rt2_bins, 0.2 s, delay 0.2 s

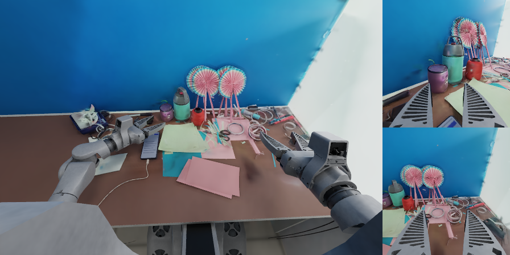R 214 -262 228, 93 -1 -37, -1 -100 0, 95. L 437 198 74, 76 -60 -25, -61 -79 4, 74. Base. Head 0 47. Camera -113 26 627, 68 0 -74, 0 -100 0

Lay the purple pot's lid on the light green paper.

0 128 128 128 128 128 128 53 138 131 132 131 128 121 37 128 128 128 128 128
